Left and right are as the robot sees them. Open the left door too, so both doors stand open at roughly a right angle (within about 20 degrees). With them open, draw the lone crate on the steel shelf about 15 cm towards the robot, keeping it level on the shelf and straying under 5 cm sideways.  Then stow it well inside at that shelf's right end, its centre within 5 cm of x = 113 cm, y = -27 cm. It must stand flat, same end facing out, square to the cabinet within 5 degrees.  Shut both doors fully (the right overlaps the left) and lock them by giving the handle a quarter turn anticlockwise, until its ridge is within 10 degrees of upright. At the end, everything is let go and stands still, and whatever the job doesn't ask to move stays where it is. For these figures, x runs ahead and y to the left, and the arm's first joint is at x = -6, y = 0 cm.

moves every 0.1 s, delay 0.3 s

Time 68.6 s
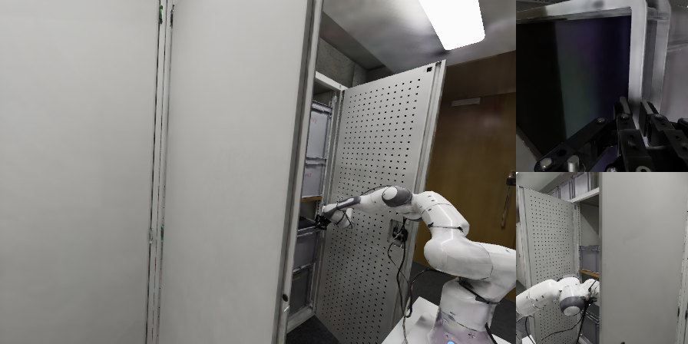C505 R619631603457569558539572443013e677543469

R524496472
R523494474
R524494472e523476485
R527493470
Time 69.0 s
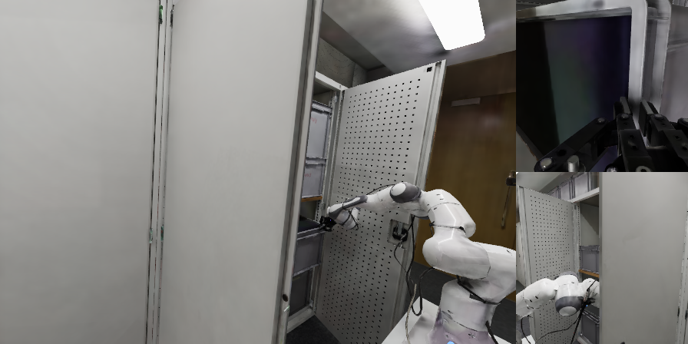C505 R625631598457569558539572443013e684538467

R527492473
R524491476
R519489479
R519488479e514477485
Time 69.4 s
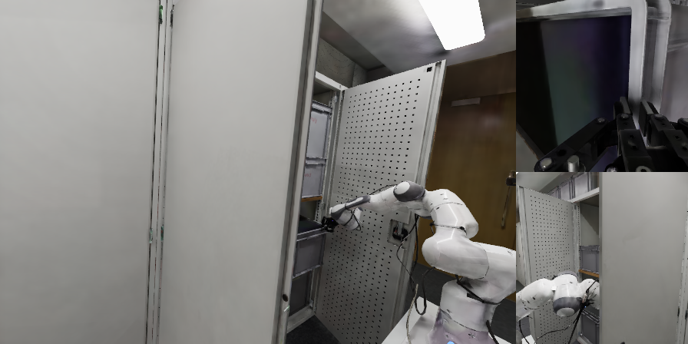C505 R628631595457569558539572443013e687537466

R521486477
R520485479
R516485482
R512486486
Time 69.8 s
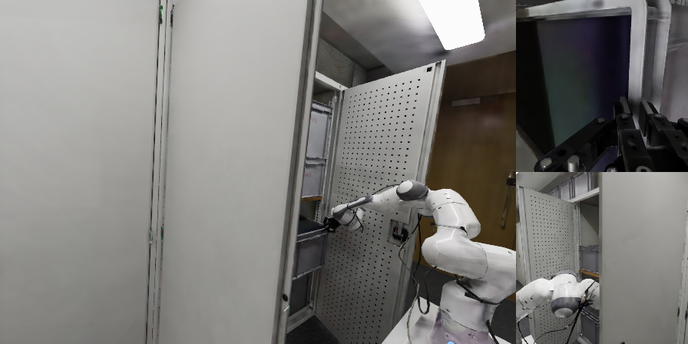C505 R630631593457569558539572443013e690535464

R509488488
R508486489
R500500500500500500490
hold
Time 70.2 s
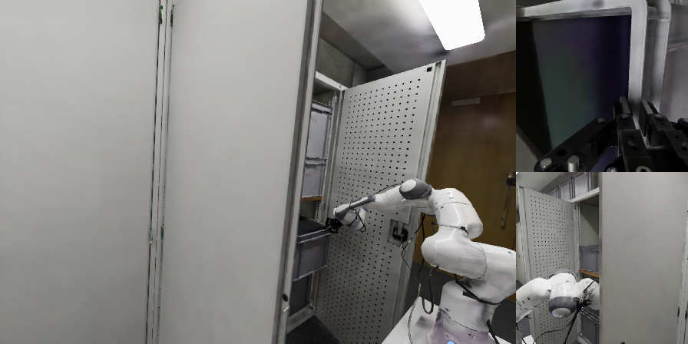C505 R633631591457570557539571442013e692534463

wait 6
R501498498500500500540
R503496497500500500540
R506489492500500500540
R509483486500499499540
R509477479498503501540
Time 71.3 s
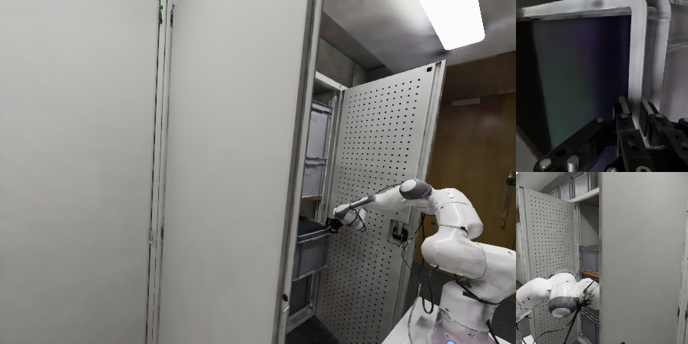C505 R633631591457570557539571442019e692534463

R507472471496506503540
R496475465490517509538
R486479461484526514529
R479484459480533517521
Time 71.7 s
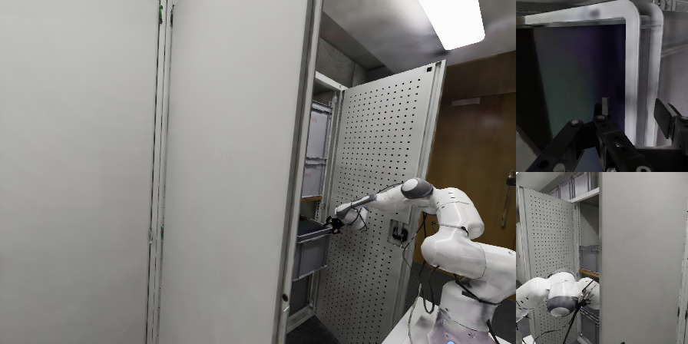C505 R636628590458570558535571439058e692531461

R477486460478537517512
R479487462478539517500
R481486464478539517500
R483486464478539517500
